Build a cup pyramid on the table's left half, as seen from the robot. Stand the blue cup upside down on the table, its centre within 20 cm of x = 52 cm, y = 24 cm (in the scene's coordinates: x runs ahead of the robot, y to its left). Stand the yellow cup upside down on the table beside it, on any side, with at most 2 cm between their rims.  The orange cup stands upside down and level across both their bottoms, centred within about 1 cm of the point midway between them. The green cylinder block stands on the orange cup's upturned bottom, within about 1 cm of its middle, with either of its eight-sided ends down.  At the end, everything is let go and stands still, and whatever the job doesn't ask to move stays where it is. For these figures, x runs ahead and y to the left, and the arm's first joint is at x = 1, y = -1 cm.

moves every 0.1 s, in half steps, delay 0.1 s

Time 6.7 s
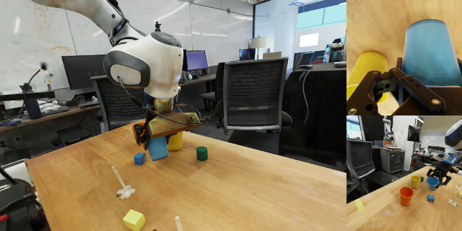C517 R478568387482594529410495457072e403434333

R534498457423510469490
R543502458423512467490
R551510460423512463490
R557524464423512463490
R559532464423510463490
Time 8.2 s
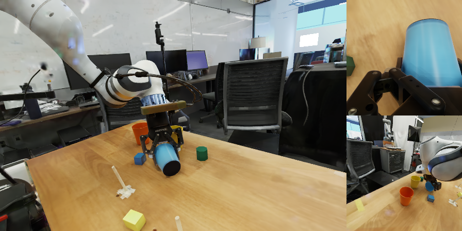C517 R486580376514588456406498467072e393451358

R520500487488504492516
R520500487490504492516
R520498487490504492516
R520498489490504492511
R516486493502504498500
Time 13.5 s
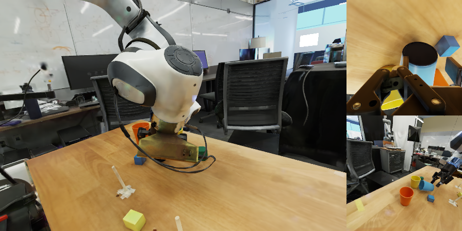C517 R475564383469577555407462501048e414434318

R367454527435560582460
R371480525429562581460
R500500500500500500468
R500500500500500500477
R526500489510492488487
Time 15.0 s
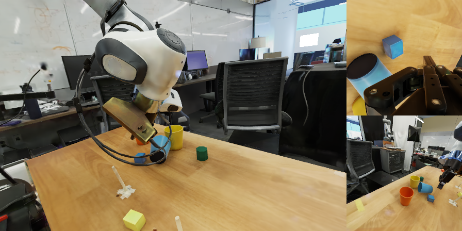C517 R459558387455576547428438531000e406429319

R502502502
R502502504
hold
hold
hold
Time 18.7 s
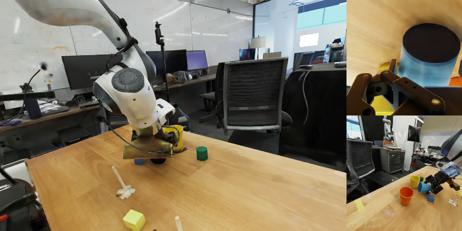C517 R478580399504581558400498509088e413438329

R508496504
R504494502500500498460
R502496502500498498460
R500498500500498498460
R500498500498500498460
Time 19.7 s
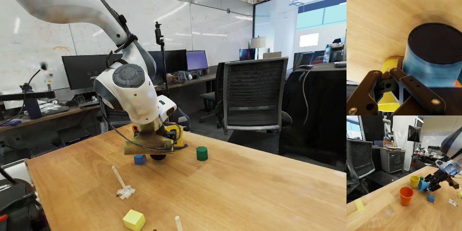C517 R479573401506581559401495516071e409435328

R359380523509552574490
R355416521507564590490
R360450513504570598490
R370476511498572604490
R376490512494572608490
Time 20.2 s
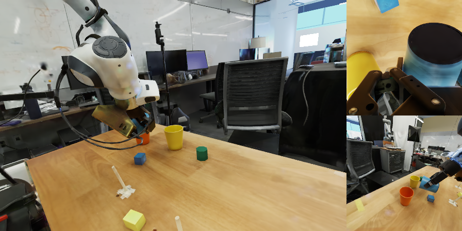C517 R458557409492576564430450550071e397426322

R382496514490570612490
R387496518488570613490
R393504518484570613490
R399512520480568615490
R405528519476566617490
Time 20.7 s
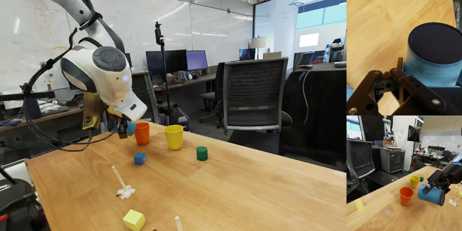C517 R439558415471567568510431572071e398427323

R413542519474566619490
R421554519468562619490
R427560521466560617490
R443556522470548603490
R455550522475540589490
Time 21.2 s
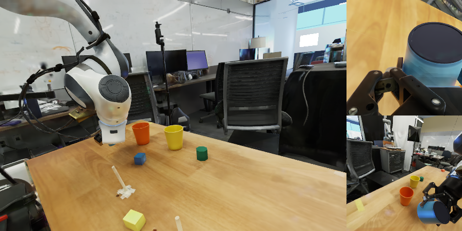C517 R426567417458557570567467567071e403431328

R469540519482528569490
R477530515488522554490
R482522513491514538490
R486516511495510530490
R488510508499506522490
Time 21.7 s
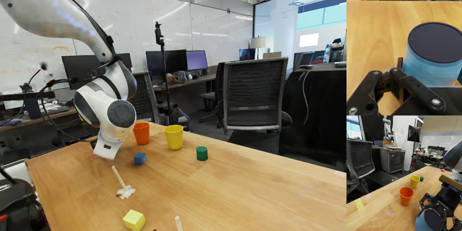C517 R423576419453552571581493558071e409438333

R488508506501504518490
R490502504501502516490
R490496504501502514490
R490490504503500514490
R490490504503500514490
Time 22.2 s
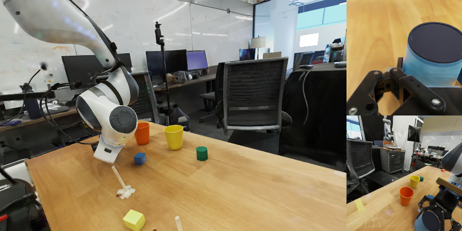C517 R423578419453552571582495557071e411440334

R490490502503500514490
R488490502501500514490
R490492500500500510490
R494496498500500508490
R494498496
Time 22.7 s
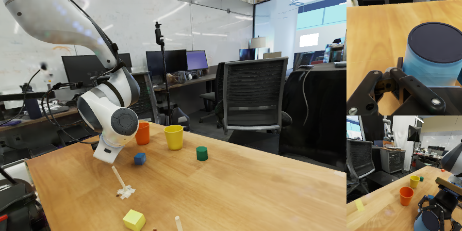C517 R422577420451548573583499556071e412440334

R496500496
R498500496
hold
hold
hold
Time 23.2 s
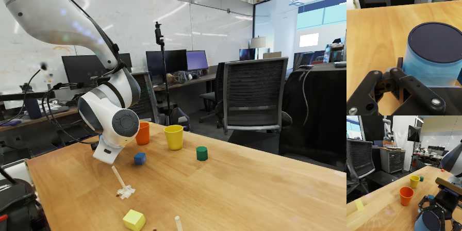C517 R422577420450548572582500557071e413441334

hold
R500508500
R500516500
R500516500
R500516500
R502512502500500498518
R502508502500500498518
R502504502500500496518
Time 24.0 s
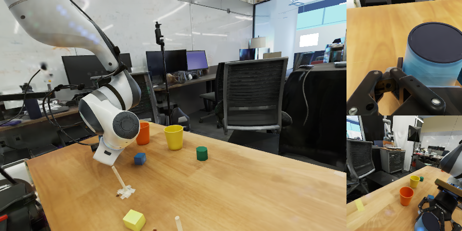C517 R422578420450548572582501557080e413441334

R502506500500500496512
R504496490
R505486480
R511472468
R516456455
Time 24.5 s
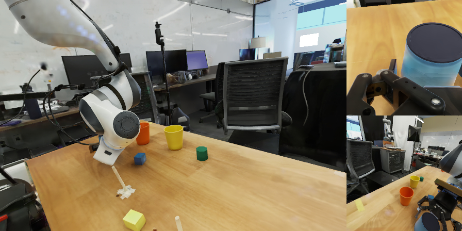C517 R422578419450548572582501557088e413440333

R526432441502498494500
R532410431504498494500
R550386434513490474500
R564370440522482455500
R570364453534472431500
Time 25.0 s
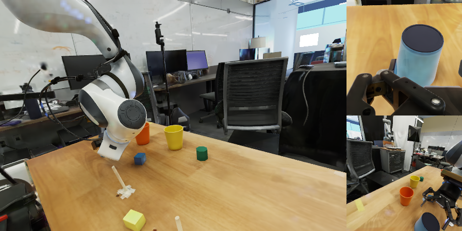C517 R432567411452550572579488561088e410435326

R571368461539464417500
R571390467541458406500
R573412469540454400500
R577444469538452395500
R583466471536452391500
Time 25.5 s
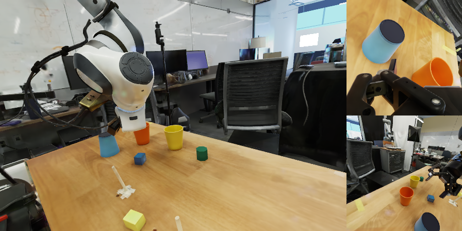C517 R449547408463554575539436566088e402426317

R587484475532450389500
R591492479530448389500
R595494483528446387500
R597496484526446387500
R602506486524446387500
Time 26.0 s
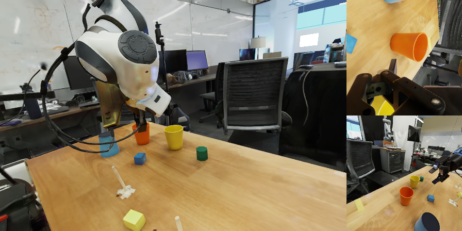C517 R464545404477560576465422551088e401426315

R604514490522446387500
R606528492518446387500
R608538492516446385500
R606554498512448389500
R604564504508450392500
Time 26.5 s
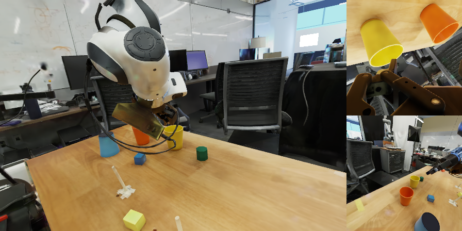C517 R481548401492562578409463520088e406429317

R583570519503464418500
R561572534502476442500
R541552533501488466500
R527532525499496480500
R521512515500500488500
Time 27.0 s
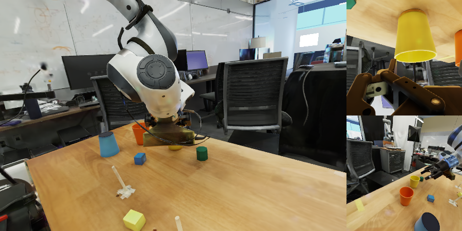C517 R490560404499561579400496501088e414435321

R518500509500502490500
R514496505500504492500
R512496504500504492500
R506500504500504494500
hold
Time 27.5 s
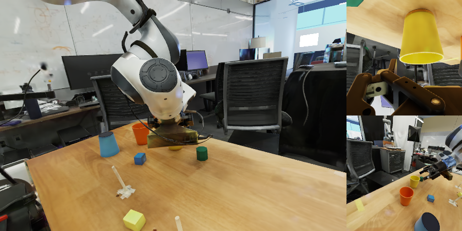C517 R492560405501561579400499502088e416436322

hold
hold
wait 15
R506522512
R513546526
R516568549
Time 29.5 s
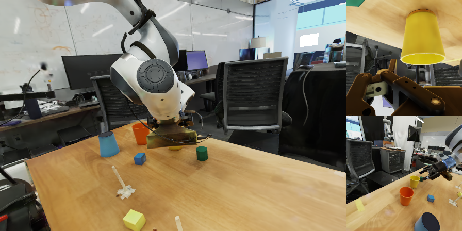C517 R492561406503561579400500503088e417438324

R521584571
R521576577
R521564575
R512542556
R503522538
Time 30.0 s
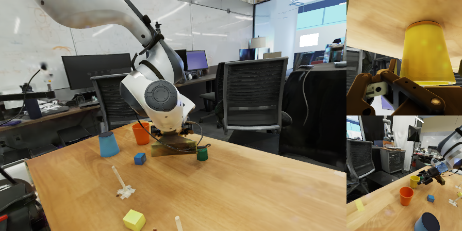C517 R492572415501561579400499502088e421445328

R503510524
R507502516
R509502514500500498460
R508502512498500498460
R508502512498500498460
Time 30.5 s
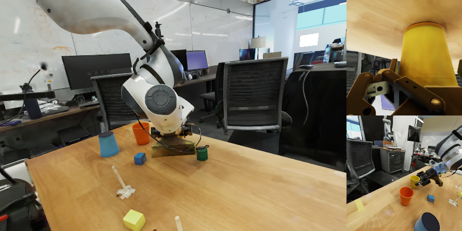C517 R492573416502561579400499503076e422446330

R508502512500500498460
R506484512490498498460
R506468508480498497460
R504464502458496496460
R502456496440496494490
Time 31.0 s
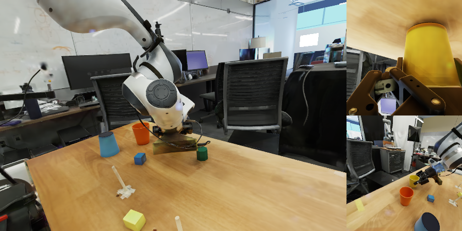C517 R494572417502567574400502501071e419446332

R502458492428496491490
R502462490422496489490
R501476486420496491490
R505488476420498491490
R509500470418498495490
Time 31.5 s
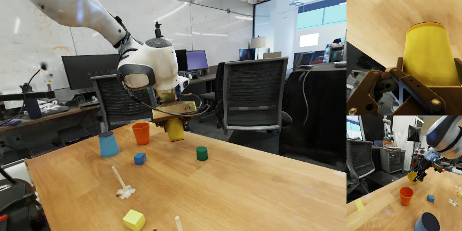C517 R493566418506594535401509492071e408444342

R517508463416498495490
R527518461412498495490
R535526461410498495490
R541536461412500493490
R545542462414500493490
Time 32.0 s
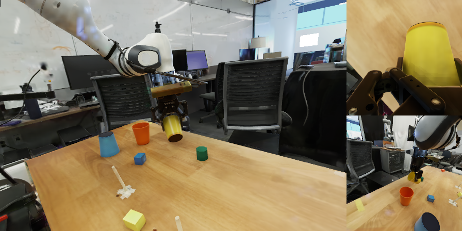C517 R492567415506599487402504482071e402454355

R547544464426500491490
R545544468438502492490
R541538470452504492490
R537530473464504491490
R535518473474506493490
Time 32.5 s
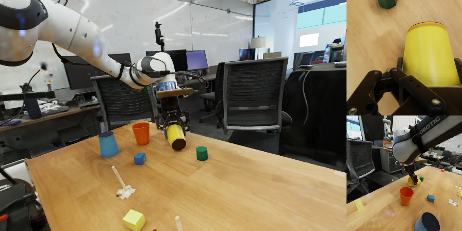C517 R495577413509590457403499477071e405474364

R531510473482508493490
R527510471486508495490
R525514471488508494490
R521514469488508494490
R519514469490508494490
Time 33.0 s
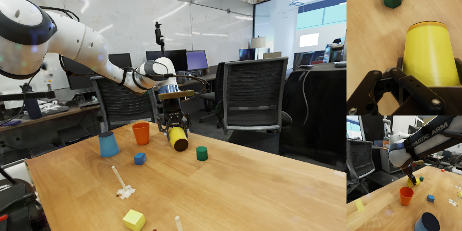C517 R496578414510588454403499477071e407481365

R519514467490508494517
R519514467490508494517
R519514467490508494517
R519510469490508494512
R515488481506508498500
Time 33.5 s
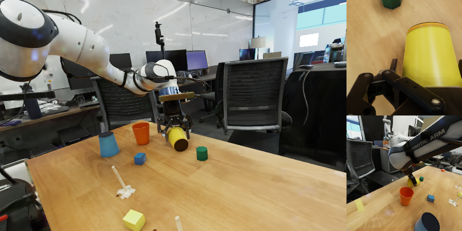C517 R498580412510587452402500478088e408481365

R504476490522506503500
R498474492546506506500
R486470487567508514500
R469468477579506521500e499310414
R455466470585506525500e512312391
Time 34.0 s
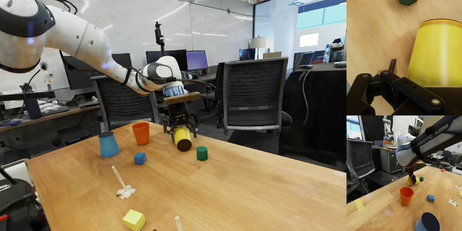C517 R505581414511596475402506481088e410473360

R445470468589504527500
R441474470589502525500
R443482474587500521500
R447488478583500517500
R455492486568500512500
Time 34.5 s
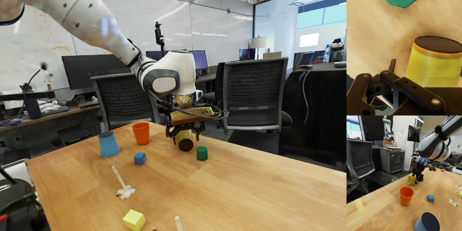C517 R503582411495594535401500487088e420456342

R464496493556498508500
R466490499534498503500
R466486505518496501500
R468484507508496498500
R466484509
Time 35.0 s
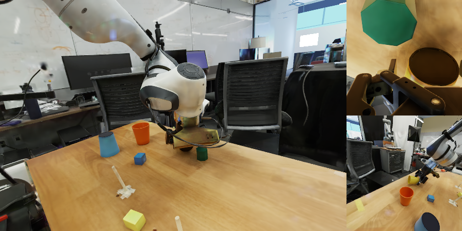C517 R502582410493585552401499488088e426454333

R470486507
R472488499
R474488495
R480490491
R486490493
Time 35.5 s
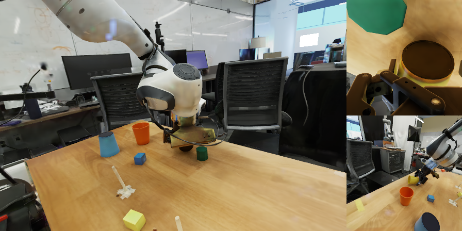C517 R500581411493584553401500487088e426453332

R492494494
hold
hold
R502506502
R504506502
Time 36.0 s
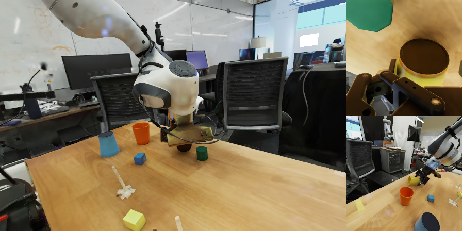C517 R498580410493585553401500486088e424451332

R504506504
R504504504
R504504504
R504504504
R504504504
R504504504
R504504504
R506504502
R506504502
R506504502
R506502502
R504500502
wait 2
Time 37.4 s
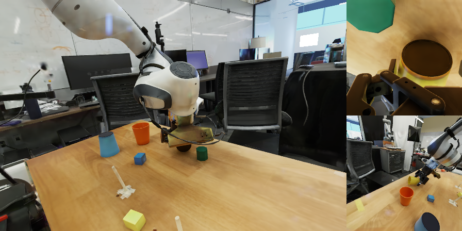C517 R499581411493585553401500486088e425451332

hold
hold
hold
R498500498498500502460
R498500498500500502460
R498500500500500502460
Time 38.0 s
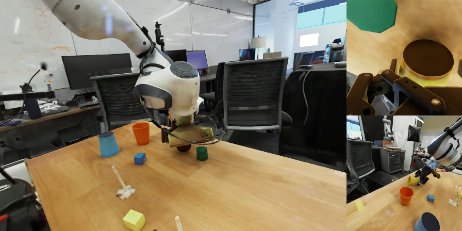C517 R499581410493585553401500487076e425451332

R498500500500500502460
R492474500498508510460
R486448499499514520460
R472410499496532542460
R460376493494546560460
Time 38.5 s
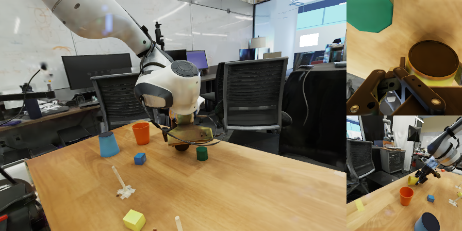C517 R498578411490584553400492495064e423449332

R450356488489558572490
R443350484483562581490
R433360480477564585490
R429374479473564587490
R419400477467564589490
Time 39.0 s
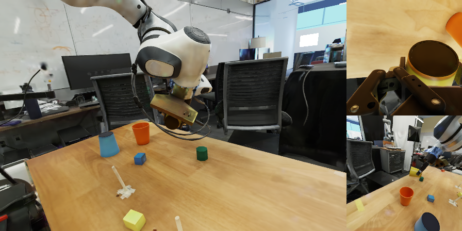C517 R489551412469577555427443538064e417441328

R411418477463564591490
R397446476457562594490
R389464478453560594490
R381478478449558592490
R375484479447558592490
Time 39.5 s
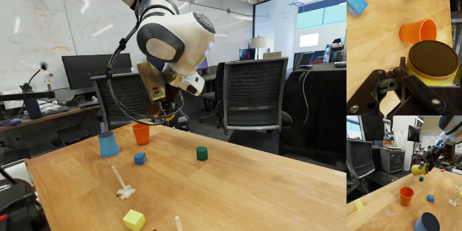C517 R474543410450568553481432570064e415438327

R371488479445556592490
R371488477443556592490
R379514476441552590490
R387538478439548588490
R411578481449538574490
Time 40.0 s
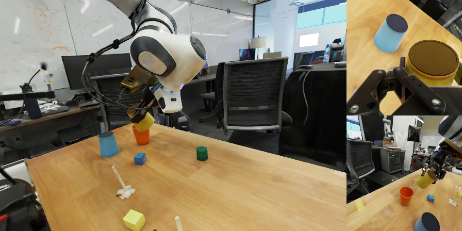C517 R452548408432553551542472586064e416441329

R434612488456528564490e551562526
R450612494470520547490e553566528
R458596502479514535490
R470564511489508522490
R481536517493506514490
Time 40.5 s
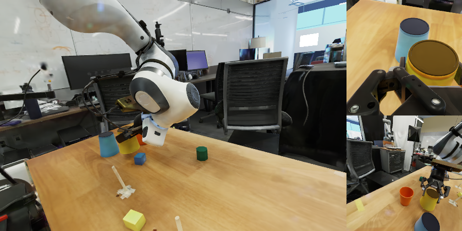C517 R443567406425545549554498584064e421448333

R487518518496504508490
R489508516498504506490
R489506514498504504490
R488506512
R490504510
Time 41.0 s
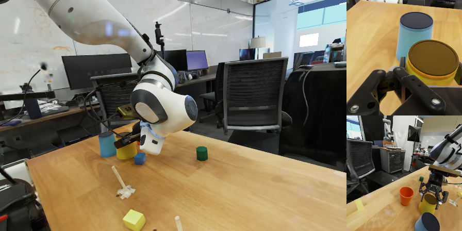C517 R441570408424543549555500584064e422451335

R492502508
R494500506
R496498506
R496498504
hold
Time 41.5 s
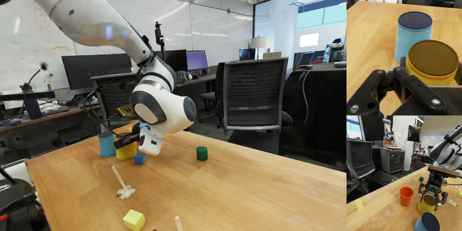C517 R440571410425543550555501583064e423451336

hold
R500498496
R500498496
R498498496
R498498498
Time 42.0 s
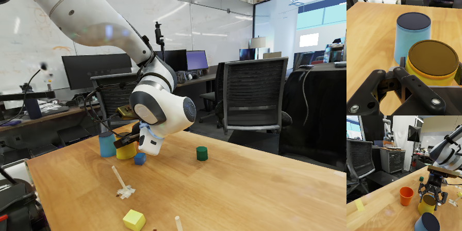C517 R440570409425543550556501583064e423451335

R496498498
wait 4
R502502498
R504506498
R504506498
R504506498
R502506498500500500524
R502506498500500500524
R502506498500500500524
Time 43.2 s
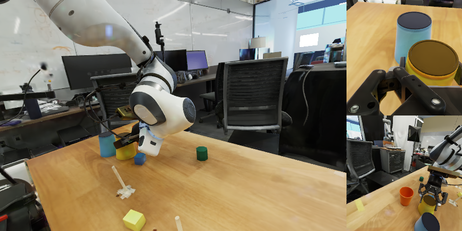C517 R440571409425543550556502583075e423451335

R502506498500500500518
R510496490500500500509
R515486483
R527468473
R537452465
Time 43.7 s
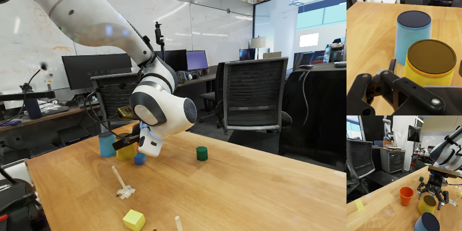C517 R442571408426543551557502582088e423450334

R547420458502496492500
R550396456503492484500
R539372473506486458500
R524356489510482436500
R500354504507478416500
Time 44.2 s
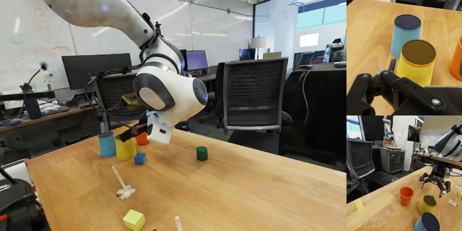C517 R454556405433551553556489582088e416442328

R480358513507476406500
R467376517502472400500
R463394517500470398500
R461424521498466398500
R463446527494464398500
